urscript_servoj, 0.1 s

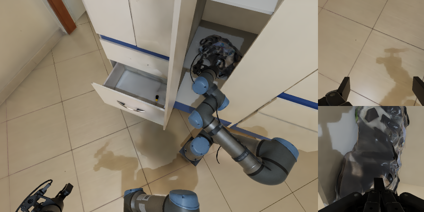R joints -92 -50 -119 -83 25 -20, 225 -687 545, 10 -91 -40, 3 -40 92, 1. L joints -45 -53 -111 -84 71 40, 372 371 475, 49 2 -87, 2 -100 -1, 88. Camera 81 4 1301, 27 -30 -91, -74 -67 0
servoj([-1.6076, -0.8649, -2.0793, -1.4519, 0.4427, -0.3486]) # right
rq_move(253) # right
servoj([-0.7805, -0.9243, -1.9362, -1.4583, 1.2347, 0.6930]) # left
rq_move(0) # left

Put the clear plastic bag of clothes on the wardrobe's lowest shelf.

servoj([-1.6804, -0.9179, -2.0981, -1.2495, 0.4697, -0.5010]) # right
rq_move(255) # right
